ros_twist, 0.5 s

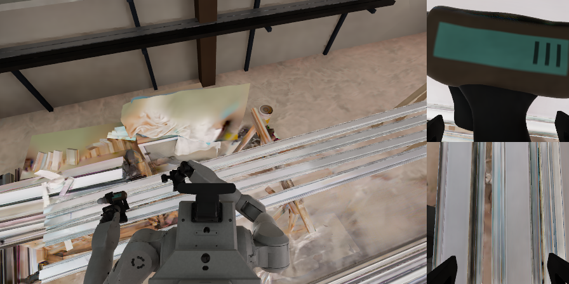R 406 211 1029, -14 49 -86, 96 28 1, 74. L 310 551 944, 53 22 -82, 39 -92 0, 89. Camera -93 -10 2291, 54 -2 -84, -2 -100 1

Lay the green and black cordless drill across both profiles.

right_twist: {linear: {x: 0.000, y: 0.000, z: 0.000}, angular: {x: 0.00, y: 0.00, z: 0.00}}
right_gripper: {position: 0.075}
left_twist: {linear: {x: 0.008, y: 0.001, z: -0.008}, angular: {x: -0.01, y: 0.01, z: -0.01}}
left_gripper: {position: 0.035}
